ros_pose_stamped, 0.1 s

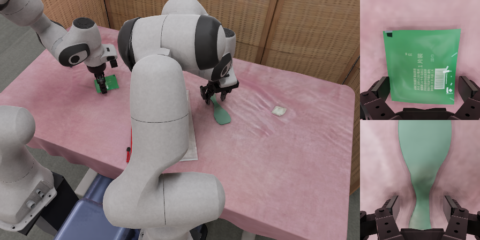R 585 -211 18, -1 -1 -100, -65 76 0, 55. L 494 270 11, 7 6 -100, -75 -66 -9, 85. Camera -217 -372 943, 56 22 -80, 37 -93 0
right_pose: {position: {x: 0.5846, y: -0.2109, z: 0.0182}, orientation: {x: 0.347, y: -0.938, z: 0.003, w: 0.005}}
right_gripper: {position: 0.0553}
left_pose: {position: {x: 0.4936, y: 0.2705, z: 0.0113}, orientation: {x: -0.911, y: 0.411, z: -0.019, w: 0.041}}
left_gripper: {position: 0.0849}

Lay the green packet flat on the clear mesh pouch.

right_pose: {position: {x: 0.5857, y: -0.2113, z: 0.0170}, orientation: {x: 0.347, y: -0.938, z: 0.001, w: 0.002}}
right_gripper: {position: 0.0550}
left_pose: {position: {x: 0.4971, y: 0.2742, z: 0.0102}, orientation: {x: -0.911, y: 0.411, z: -0.013, w: 0.035}}
left_gripper: {position: 0.0845}
